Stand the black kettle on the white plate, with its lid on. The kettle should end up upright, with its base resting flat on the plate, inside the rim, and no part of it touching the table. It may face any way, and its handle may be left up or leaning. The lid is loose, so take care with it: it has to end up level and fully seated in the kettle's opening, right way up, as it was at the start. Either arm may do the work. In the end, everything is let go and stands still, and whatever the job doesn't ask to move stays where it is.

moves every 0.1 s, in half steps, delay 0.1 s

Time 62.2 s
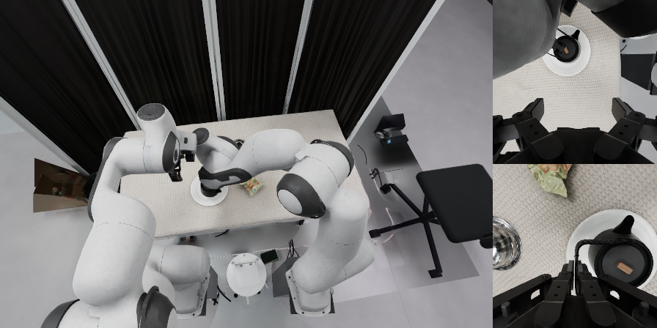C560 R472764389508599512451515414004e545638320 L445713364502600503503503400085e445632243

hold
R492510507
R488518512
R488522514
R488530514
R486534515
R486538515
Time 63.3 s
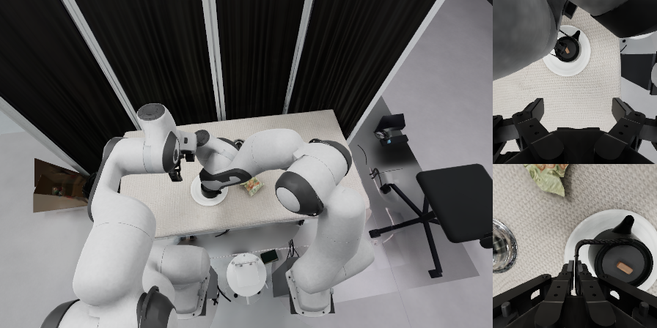C560 R472768388508599512451514414004e544640322 L445713364502600503503503400085e445632243

R486528515
R484524516
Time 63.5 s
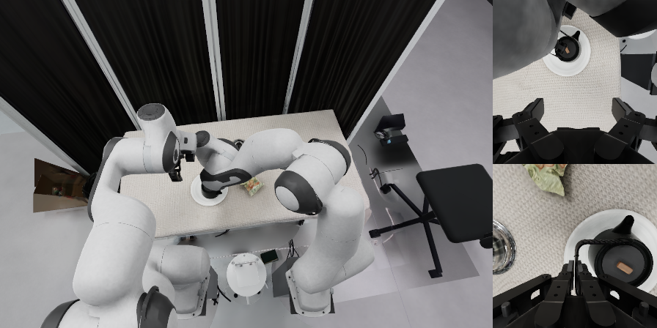C560 R472769388508599511451514414004e544640322 L445713364502600503503503400085e445632243

R484518516
R484518516
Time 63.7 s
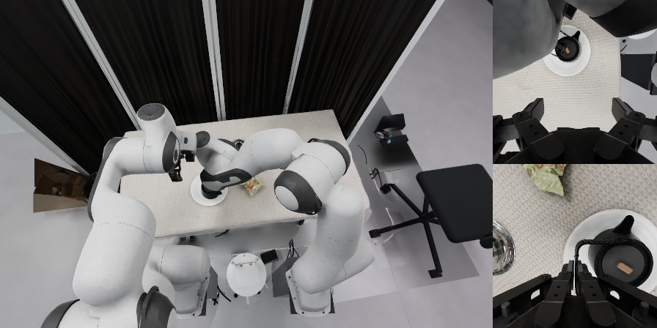C560 R472769388508599511451514414004e544640322 L445713364502600503503503400085e445632243

R485516518
R485516518
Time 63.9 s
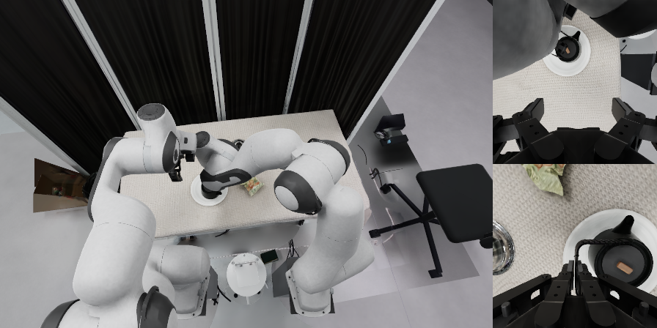C560 R472770388508599512451514414004e543640323 L445713364502600503503503400085e445632243

R486516515
R490514511
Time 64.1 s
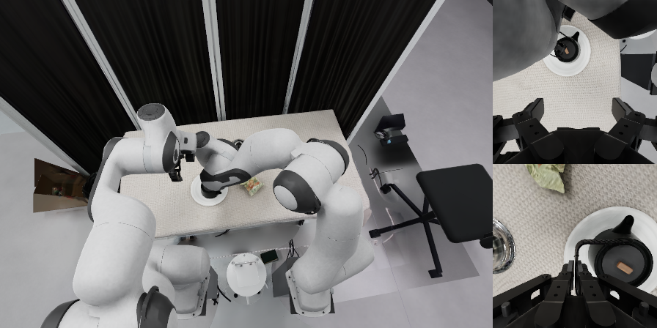C560 R471770390508599512451515414004e543641323 L445713364502600503503503400085e445632243

R492510507
R495508503
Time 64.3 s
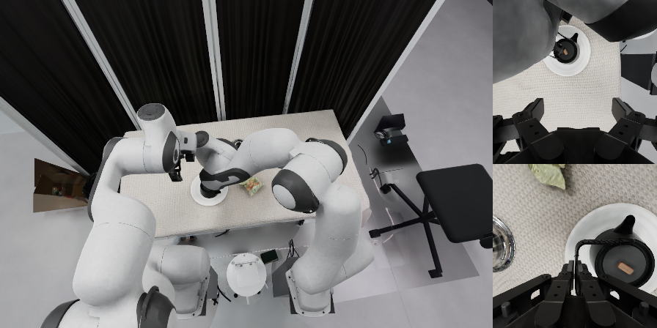C560 R471771390508599512451515414004e543642324 L445713364502600503503503400085e445632243

R497508499
R497508499
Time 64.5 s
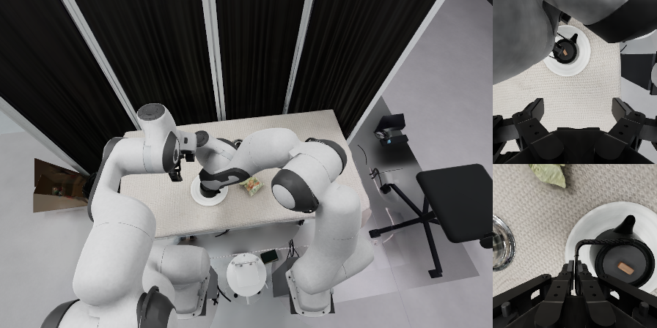C560 R471771391508599512451515414004e542642324 L445713364502600503503503400085e445632243

R499508498498500501522
R499508498498500501522
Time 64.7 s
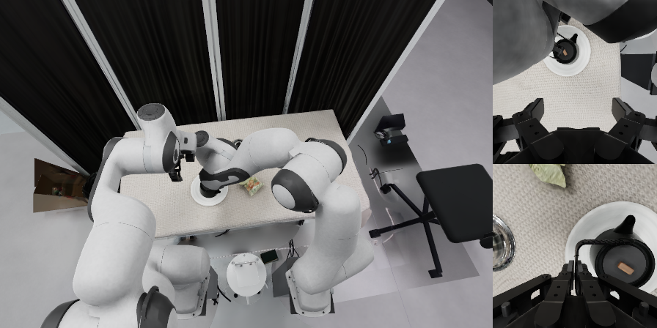C560 R471771391508599512451515414004e542642324 L445713364502600503503503400085e445632243

R499508498498500501521
R502504499498500501509
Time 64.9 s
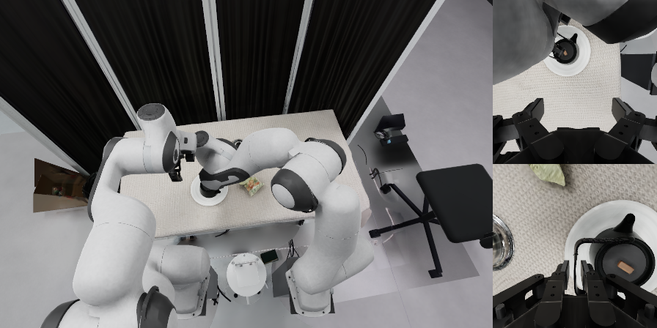C560 R470772391507599512451514414026e542642325 L445713364502600503503503400085e445632243

R503498498
R506492499
